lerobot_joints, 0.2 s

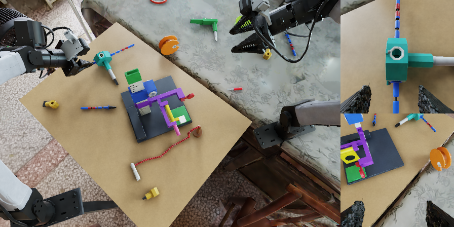R joints 0 68 64 -63 -48 -60, 243 -270 240, 26 75 -61, 94 -33 0, 60. L joints -17 117 82 -19 32 56, 453 166 85, 31 -65 -69, -95 -20 -24, 48. Camera -83 15 709, 36 -10 -93, -32 -95 -2
{"right_j1.pos": 0.2, "right_j2.pos": 67.8, "right_j3.pos": 64.0, "right_j4.pos": -63.0, "right_j5.pos": -48.1, "right_j6.pos": -60.4, "right_grip.pos": 64, "left_j1.pos": -17.2, "left_j2.pos": 117.5, "left_j3.pos": 81.7, "left_j4.pos": -18.5, "left_j5.pos": 31.6, "left_j6.pos": 55.7, "left_grip.pos": 51}

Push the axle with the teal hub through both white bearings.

{"right_j1.pos": 0.2, "right_j2.pos": 67.8, "right_j3.pos": 64.0, "right_j4.pos": -63.0, "right_j5.pos": -48.1, "right_j6.pos": -60.4, "right_grip.pos": 64, "left_j1.pos": -18.4, "left_j2.pos": 119.3, "left_j3.pos": 82.2, "left_j4.pos": -15.3, "left_j5.pos": 30.6, "left_j6.pos": 54.2, "left_grip.pos": 51}
